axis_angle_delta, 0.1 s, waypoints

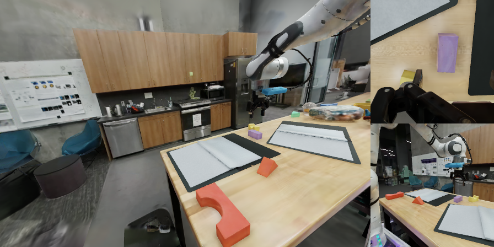R 537 -262 134, 2 1 -100, 23 97 1, 84. Camera 152 499 369, 81 -51 -30, -56 -82 -10

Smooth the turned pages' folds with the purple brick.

position: 0.5 0.0 0.5; rotation: 0.06 0.89 -0.45 1.0; gripper: 8.4
